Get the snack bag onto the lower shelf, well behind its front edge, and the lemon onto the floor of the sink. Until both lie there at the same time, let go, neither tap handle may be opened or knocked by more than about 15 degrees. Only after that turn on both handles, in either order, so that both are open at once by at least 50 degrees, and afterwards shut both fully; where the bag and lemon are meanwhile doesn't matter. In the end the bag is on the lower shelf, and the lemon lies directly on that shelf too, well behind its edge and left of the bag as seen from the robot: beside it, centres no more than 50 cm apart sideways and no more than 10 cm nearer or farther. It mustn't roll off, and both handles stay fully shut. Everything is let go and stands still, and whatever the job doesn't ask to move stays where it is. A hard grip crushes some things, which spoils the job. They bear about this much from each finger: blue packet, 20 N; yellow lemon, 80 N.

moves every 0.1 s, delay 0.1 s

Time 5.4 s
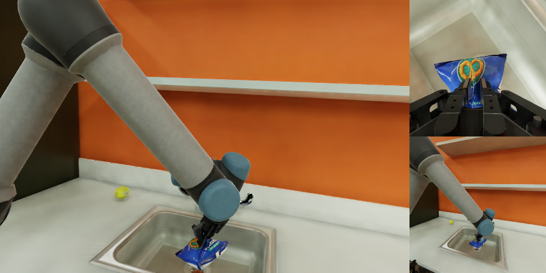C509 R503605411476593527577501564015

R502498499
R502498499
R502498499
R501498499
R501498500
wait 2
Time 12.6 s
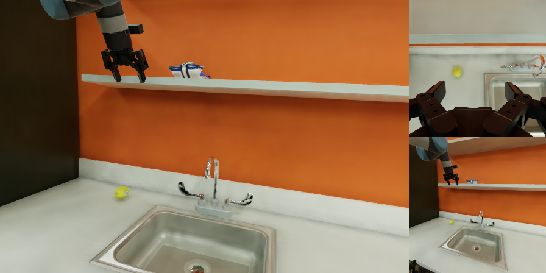C509 R433494447513587547596501472085

R471569510500498500500
R470569511500497500500
R470570511500497500500
R470571511
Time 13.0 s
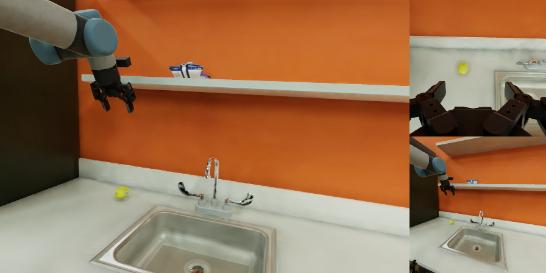C509 R423516450512587548597501474085

R473572512500498500500
R475572515500498500500
R479572520500497500500
R482572523
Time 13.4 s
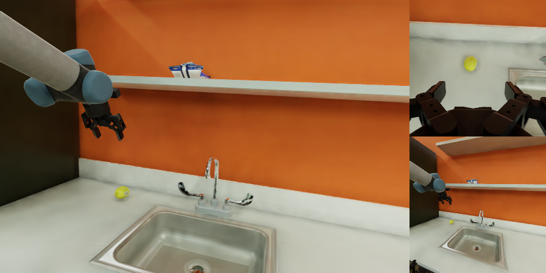C509 R413541455511587549597500477085

R489572527
R494571530
R500570535500499500500
R503568538
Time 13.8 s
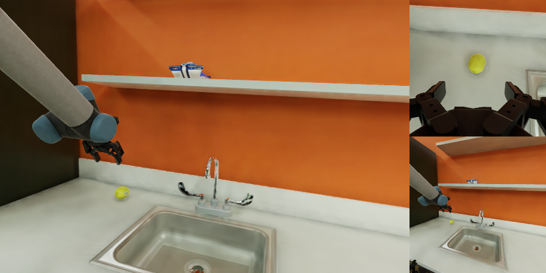C509 R409569467511587549598500478085

R506556536
R507546531
R505525518
R503512508
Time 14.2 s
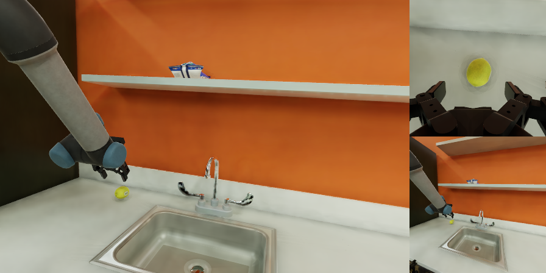C509 R411585477510586549598500479085

hold
hold
R504515507
R507529514
R507535517
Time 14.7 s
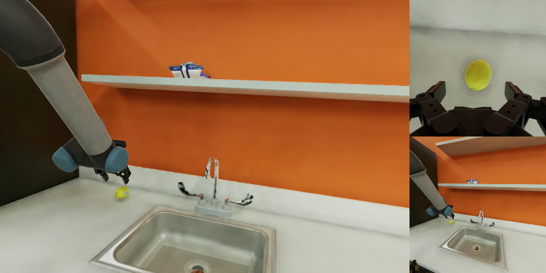C509 R413591480510586549598500479085

R506530516
R505526514
R504525515
R502516509500500500460
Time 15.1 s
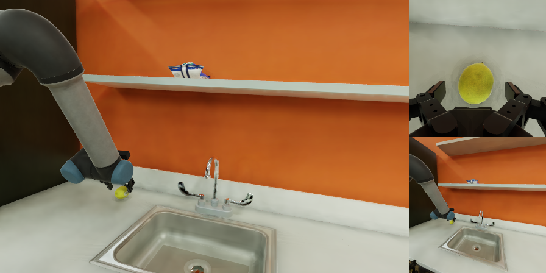C509 R414601485510586549598500479085

R501508505500500500460
R501502501500500500460
R501501501500500500465
R500500500500500500480
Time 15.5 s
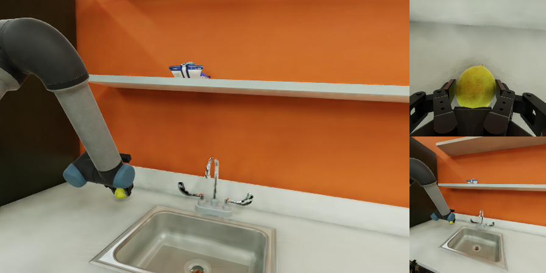C509 R414603486510586549598500479053

R500500500499500500486
R500485496499500500486
R499471492500500500486
R498459488
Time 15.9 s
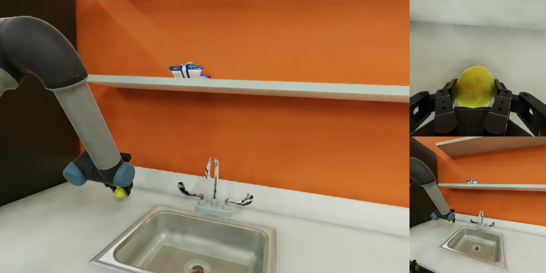C509 R414599485510587549598500479050

R497458487
R498473491
R500488496
hold
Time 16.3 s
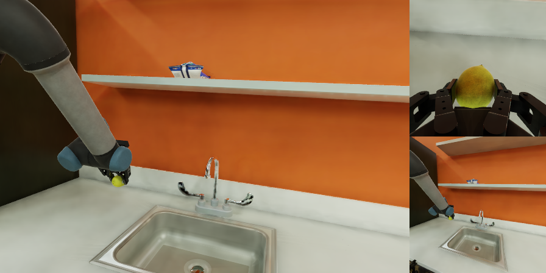C509 R413588482511586549598500479050

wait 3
R514500488
R527500476500502500490
R543500461500503500490
R549499455500504500490
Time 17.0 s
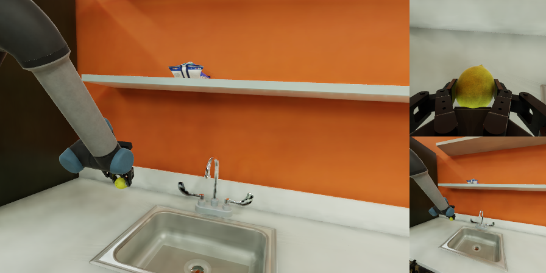C509 R422589475511587549597500477050

R554499451500504500490
R554499451500504500490
R554499452500504500490
R554498452500504500490
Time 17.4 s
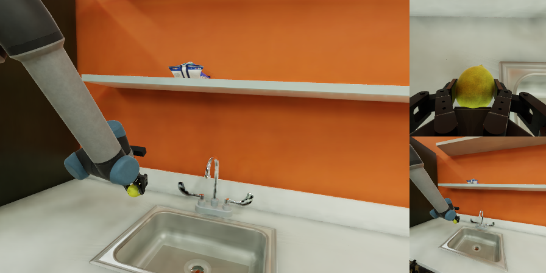C509 R439589459513587548596500473050

R554498452501504500490
R553499451501503500490
R553504453500503500490
R552509455500503499490
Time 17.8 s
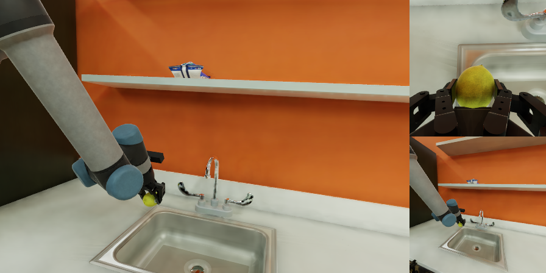C509 R459589441515587547595501468050

R546525464500503499490
R539539471
R528557485
R521565493500501501490
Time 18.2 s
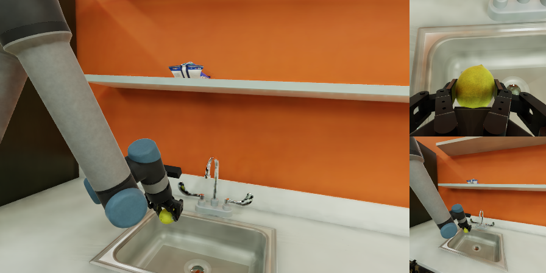C509 R476601428518586547594500466050

R514566500
R512561501
R508544502
R505532502
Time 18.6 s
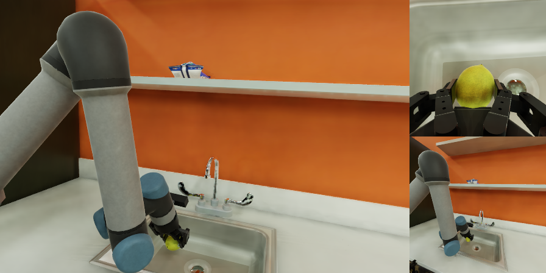C509 R480623428517587547594501465050

R502520501
R501520501
R501512500
R502506501
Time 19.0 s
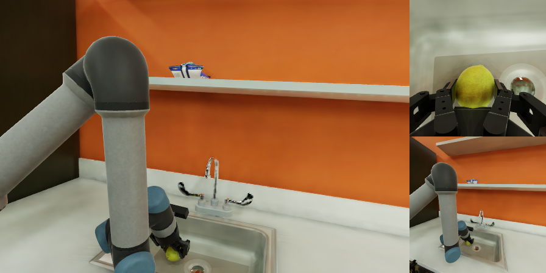C509 R481630428517587547594501465050

R501500501500500500529
R501500501500500500529
R500500500500500500529
R501500500500500499520
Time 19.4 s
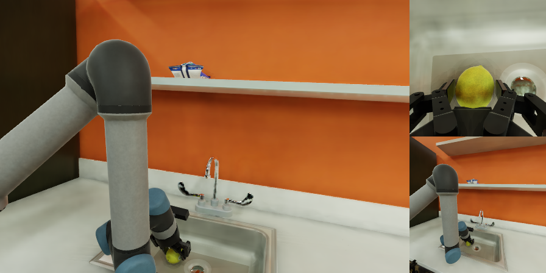C509 R481630428517587547594501465064

R500500500500500500508
hold
hold
hold
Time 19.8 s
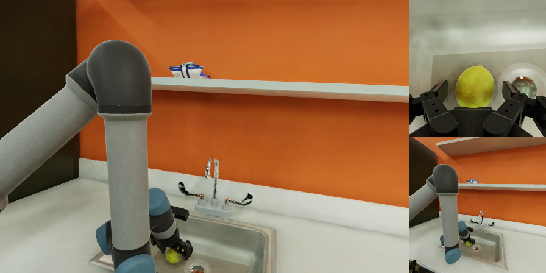C509 R481630428517587547594501465078

hold
R499486496
R496472492
R495454493502505498500
R495448496503510497500
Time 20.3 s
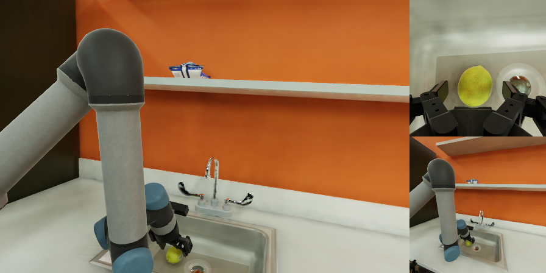C509 R480622426518586547593500464078

R495438502506517495500
R495433506507520494500
R492436520508523492468
R490444531508524492468
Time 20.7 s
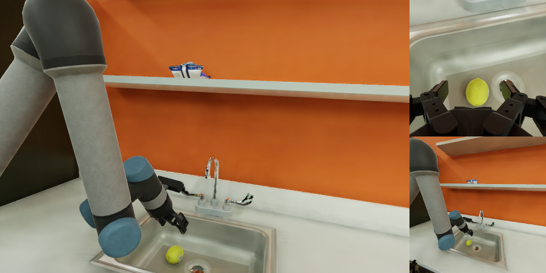C509 R479599428536581547582497443077

R486458547508524492469
R485465555509523493483
R483472562508522493500
R483475562508522493500
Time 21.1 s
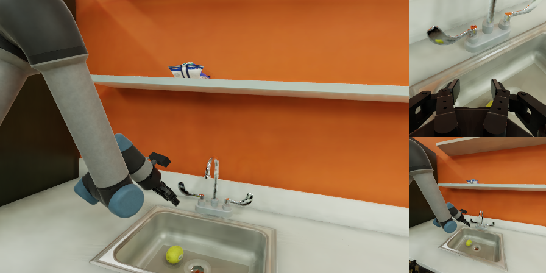C509 R474586444554572542564497423046

R490484553506518494500
R497493544505515495500
R509507530502508498500
R516516523501505499500
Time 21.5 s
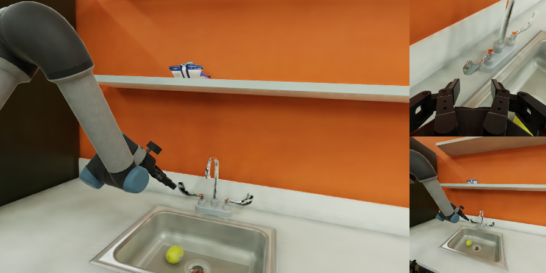C509 R471580463568565534545500411046

R522522514
R523523512
R515515506
R506507503
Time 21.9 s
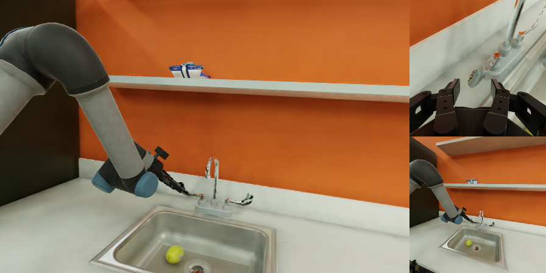C509 R478587469569564533543500410046

hold
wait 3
R502501486500491500500
R503501472501482500500
R509500461500474500500
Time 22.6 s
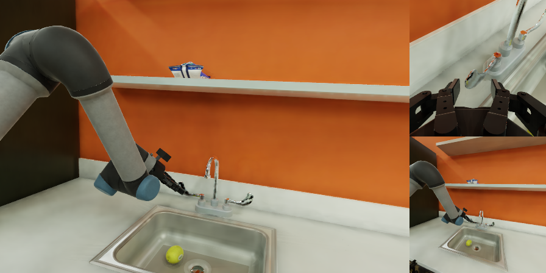C509 R479588467567565537548500412046

R513499462500473500500
R522499464500473500500
R527499467500474500500
R531498473500475499500
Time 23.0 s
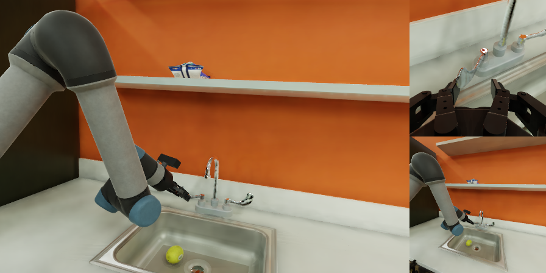C509 R485588453551565557575500433046

R532498478500476499500
R511488478500488500500
R490478476500498500500
R482474478
